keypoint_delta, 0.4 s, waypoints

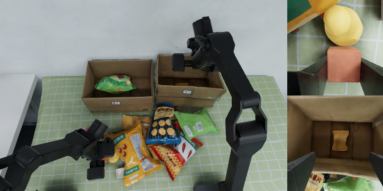R 193 632 484, -4 93 36, 100 4 0, 76. L -174 855 187, 18 98 2, 11 0 -99, 31. Camera 878, 0 87 50, 100 0 0

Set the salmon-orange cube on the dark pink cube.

R500500500495499500504500500 L500473501498499506501500488
